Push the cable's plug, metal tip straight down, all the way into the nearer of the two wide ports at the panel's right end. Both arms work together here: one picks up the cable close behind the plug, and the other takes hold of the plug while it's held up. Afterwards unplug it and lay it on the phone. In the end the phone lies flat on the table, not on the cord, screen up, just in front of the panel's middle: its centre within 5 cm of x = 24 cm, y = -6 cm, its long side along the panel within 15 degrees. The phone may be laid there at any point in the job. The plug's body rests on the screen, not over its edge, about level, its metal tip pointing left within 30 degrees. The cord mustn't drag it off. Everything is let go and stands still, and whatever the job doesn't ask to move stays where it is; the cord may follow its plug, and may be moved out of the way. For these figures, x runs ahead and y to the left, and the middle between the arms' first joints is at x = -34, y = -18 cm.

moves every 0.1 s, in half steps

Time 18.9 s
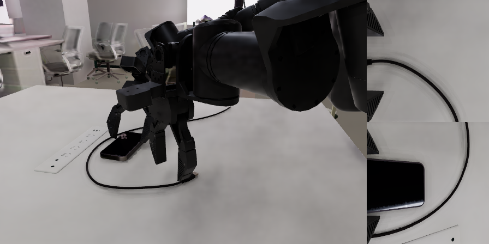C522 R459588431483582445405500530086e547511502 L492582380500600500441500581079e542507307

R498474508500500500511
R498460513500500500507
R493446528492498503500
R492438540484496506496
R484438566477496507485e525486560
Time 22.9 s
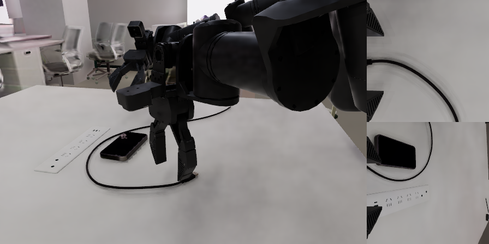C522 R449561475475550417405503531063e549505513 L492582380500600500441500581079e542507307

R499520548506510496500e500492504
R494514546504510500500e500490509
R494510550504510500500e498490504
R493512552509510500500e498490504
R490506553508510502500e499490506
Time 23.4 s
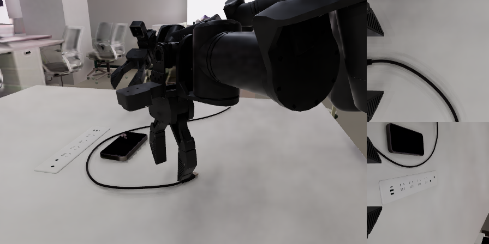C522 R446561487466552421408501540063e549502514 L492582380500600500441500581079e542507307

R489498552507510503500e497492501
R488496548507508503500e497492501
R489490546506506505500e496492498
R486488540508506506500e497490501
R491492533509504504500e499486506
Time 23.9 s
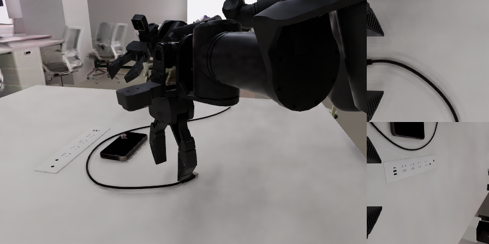C522 R442555497458551425411494546063e548501513 L492582380500600500441500581079e542507307

R490486531510502507500e498486508
R491484524510502507500e500488504
R490482515507500508500e497492501
R489472504505498509500e497498496
R487466494502496510500e496504489
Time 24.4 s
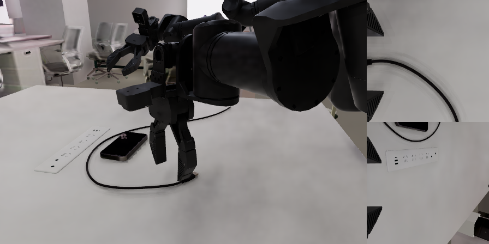C522 R439549501454553429412484545063e547498513 L492582380500600500441500581079e542507307

R486462482498494510500e495508487
R487460476495494511500e496510485
R492468470496492509500e496506489
R497478463497490507500e499508493
R501484456496490505500e501512494
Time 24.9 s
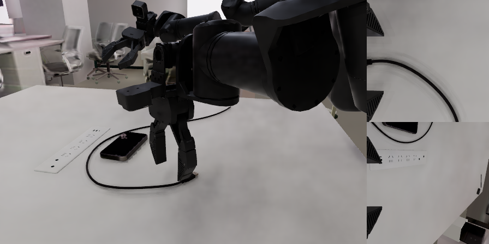C522 R437542495455548425411478540063e546499511 L492582380500600500441500581079e542507307

R505488452495488502500e504516495
R509490449492488503500e506518501
R511496448491488500500e509524504
R514494442487488498500e512528503
R512486442485490499500e512530503
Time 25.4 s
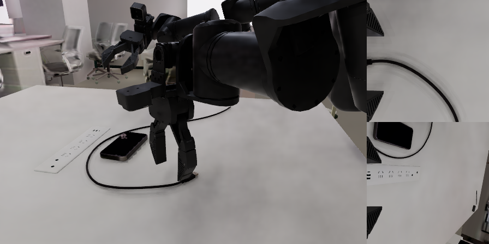C522 R442545482466548419406481529063e546501509 L492582380500600500441500581079e542507307

R515488441483490499500e512530503
R518490440481490498500e510530498
R517492446481492498500e506522492
R523510456487492494500e504516495
R530528461492490489500e504514497
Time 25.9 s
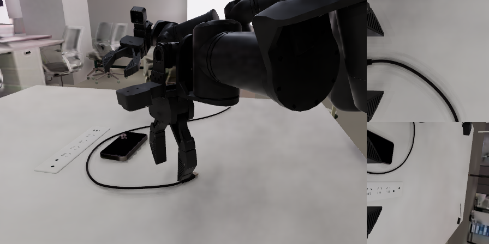C522 R447545469475538411403488522063e548506509 L492582380500600500441500581079e542507307

R531534466494492490500e504512497
R525534470494494490500e508512506
R531538477497494488500e507512503
R524532478498496490500e508510506
R523524484495496491500e506508505
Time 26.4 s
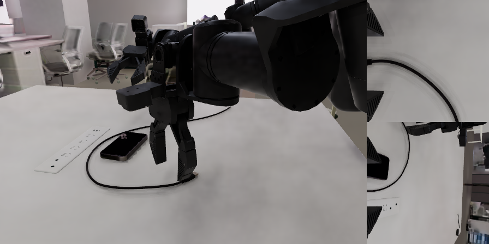C522 R452550462481535408402496518063e549508509 L492582380500600500441500581079e542507307

R520526485497496492500e503508499
R517524488499498493500e504508500
R513516491498498495500e504506502
R508510497e501504498
R505510498e501502498
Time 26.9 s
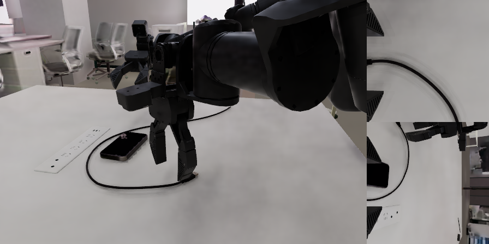C522 R455553460485534407401500516063e549509508 L492582380500600500441500581079e542507307

R503508499
R502506501
R502504501
R503504499
R502504501
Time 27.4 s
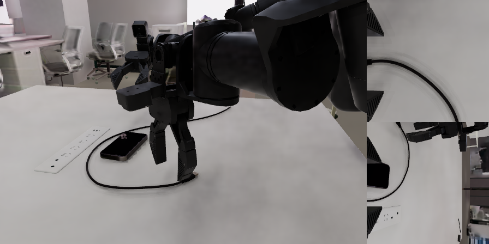C522 R455553460485534407401500516063e549509508 L492582380500600500441500581079e542507307

hold
hold
hold
hold
L500506500500502500478
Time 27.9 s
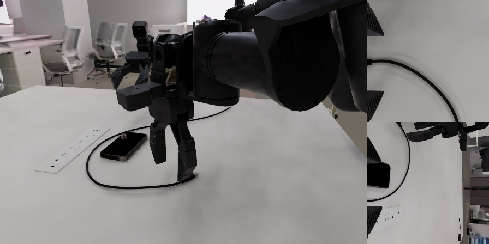C522 R455554460485534407401501516063e549509508 L492582380499600500442500581077e542507307

L501512498500502500478
L501512498498500499483
L502514496498500499475
L502516501500502500480e494490499
L503514499500502500486e494486499
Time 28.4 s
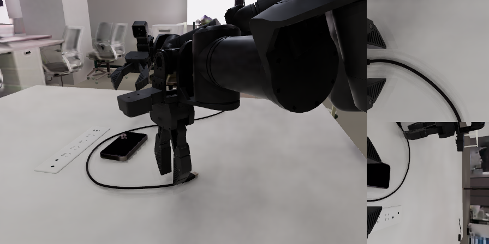C522 R455554460485534407401501516063e549509508 L493585380499600500443500582043e542507308

L500512496498500499483
L499514497500500500486
L500514500500500500490
L502514501500500500492
L502514501500500500495
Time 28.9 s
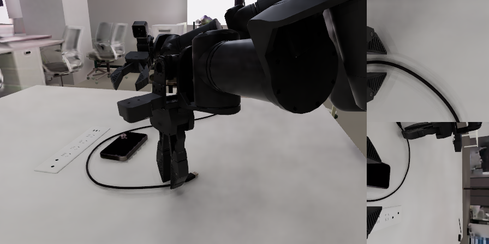C522 R455554460485534407401501516063e549509508 L492588380499600500443500582026e542506308

L502512501
L502510501e492490503
L499510502e490488502
L499506497
L499506497
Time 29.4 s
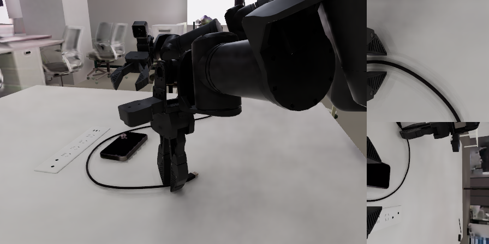C522 R455554460485534407401501516063e549509508 L492590380499600500443500582024e541505308

L501508498
L500500500
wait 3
L500500500500500500485
L500500500500500500485
L500500500500500500479
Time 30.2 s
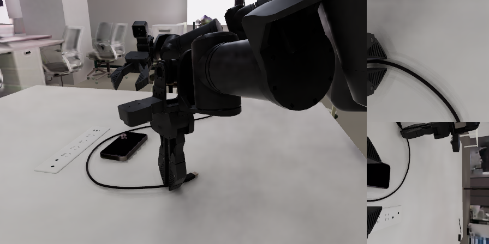C522 R455554460485534407401501516063e549509508 L492590380499600500443500582010e541505308

L502500501500500500486
L502500501500500500494
hold
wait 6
R495500506503502499500 L498496499
R489500515505504498500 L498492499
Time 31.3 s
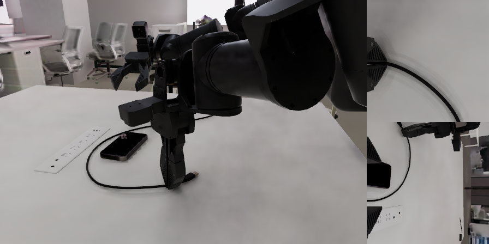C522 R455554460485535408401501517063e549509509 L493590380499600500443500582004e541505308

R476498531508510497500 L499482502499504502496
R467494542512514497500 L497472505498506504496
R461494554515516496500 L493464510498510508496
R457492559517518497500 L492460512497514512496
R463492545512514497500 L496470509497512507496
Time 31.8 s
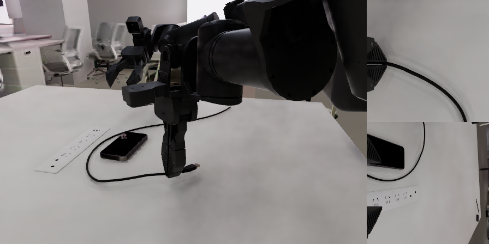C522 R447555472475546415405503530063e548504510 L493583382494600497450500586004e540503308

R467492546511514496500e488478492 L496470514496516509496e488482503
R461494554512520497500 L493464519494520513496e487480505
R466494553512518499500e491482496 L497468516494518513496
R471494557510518498500e491486487 L498472519496520514496
R466498562510522498500e488490479 L499470521496524514496
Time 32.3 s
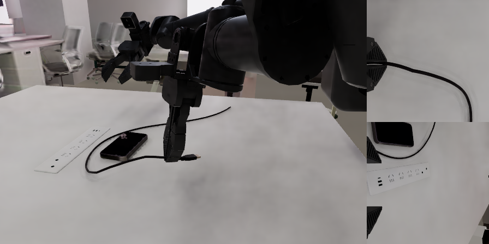C522 R440554483465553423410502543063e546500509 L492576385484599494463499593004e538501308

R472496555508518497500e491492482 L498474519497520512496
R476498560505520498500e494496490 L498478519496520514496
R473500562505524498500 L499478521495524515496e492484503
R478496556503520499500 L500482520497520512496e492482503
R487490560500518500500 L497480521497522516496
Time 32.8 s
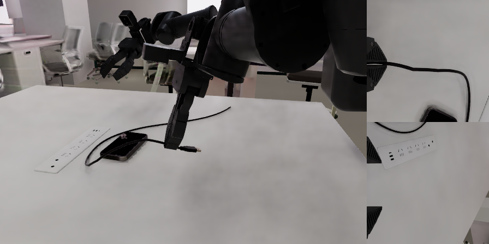C522 R433554499452557434420502560063e545499508 L491570390470595495483500599004e537498309

R493490570500522500500 L496478527497530521496
R496492551500516500500e536486574 L502488519499520511496
R515492538499510502500e565476619 L499488515499518511496
R541506539508502497500e590464660 L496482522498526519496
R564498528507494499500e617440702 L499480526500528520496
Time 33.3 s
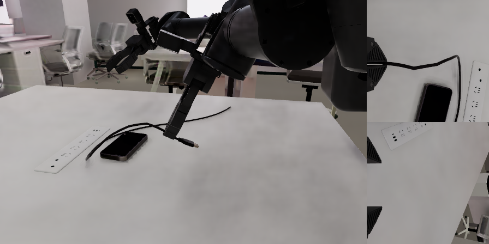C522 R434551517440554441431503573063e547505507 L490565396455589502506501600004e537497308

R582492504506484501500e637412729 L500482524500528518496
R578504462504476497500e626386724 L498488514500518513496
R595524421499466493500e628356725 L499488515502518514496
R619546399495460487500e628334716 L498484523503526517496
R613570405494466480500e603326684 L502492514502518510496
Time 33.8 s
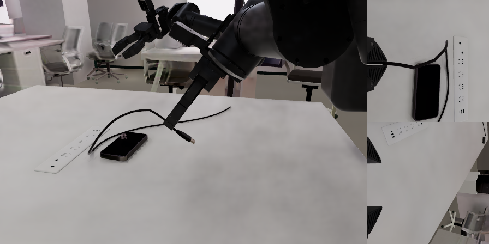C522 R439538522437549440428492569063e560512523 L489562402444582513526502597004e540496305

R601590422494476475500e576324649 L499496502
R609596428492478474500e567332625 L500492509503512508496
R620592448490484475500e564352603 L499486521504524515496
R610586483489494477500e557378580 L500490513501518512496
R608576491487498481500e556406564 L498490513503516512496
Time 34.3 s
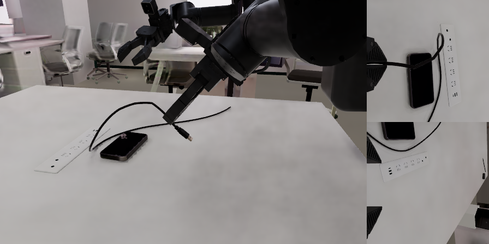C522 R451543502452550428416496553063e569498538 L489559406439576523539502592004e543495303

R602560491487498485500e556434551 L498486519504522515496
R580542489492496489500e544462534 L502492514504518511496
R555522473500490496500 L500492513504518511496
R537490445496486505500 L500490518505522513496
R532494455496490505500 L500492513506518512496
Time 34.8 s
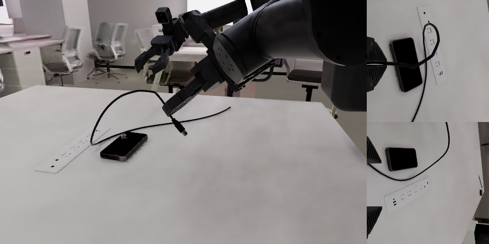C522 R466548494460547422412504547063e577491545 L489556410436567537554504584004e547494301

R535502459496490503500 L502494514506518510496
R541502451495486502500 L500492518507522512496
R535502455495488502500 L498494513506518510496
R537502455497490501500e505488504 L497496512509516509496
R539500450496488503500e503486504 L497492516510520511496
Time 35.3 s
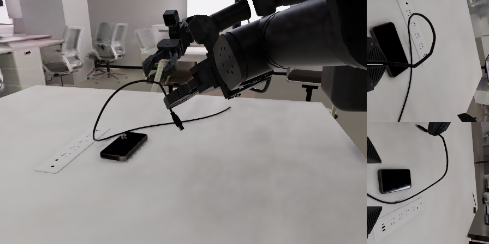C522 R477549481468543415407504537063e580491546 L489552416438556556569505572004e551493298

R534496456496488503500 L498498510507516508496
R532496455496488503500 L495498511509516509496
R537494449496488505500 L495494515512522512496
R532498455495490502500 L496500509509516509496
R530504455496490500495 L495498511509518509496
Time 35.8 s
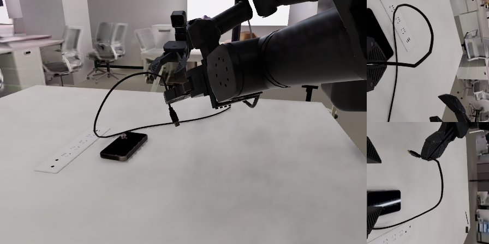C522 R485548468477538411404503526062e580490546 L489550421445544571581506559004e553493297

R531502444495486502495 L497492521512526512496
R522502457496490503500e474480490 L493498510506516510496
R516504461497492501495e463468485 L495500511507516508496
R512504455501490503495 L500492524513526510496
R504502453499492502493 L494494526513530510496
